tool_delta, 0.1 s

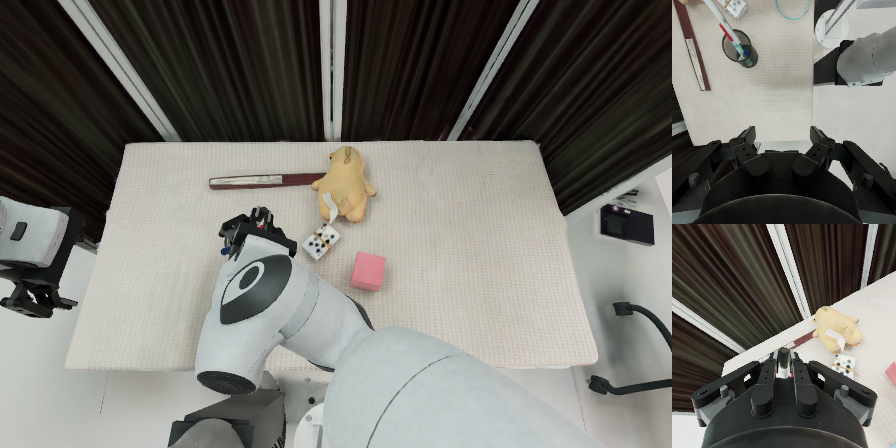R -132 617 249, -4 53 85, 88 42 -22, 15. L -395 545 122, 0 100 -4, -5 -4 -100, 85. Camera 848, 1 93 36, 100 -2 0

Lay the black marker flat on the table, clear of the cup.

R512505491498500499485 L500500500
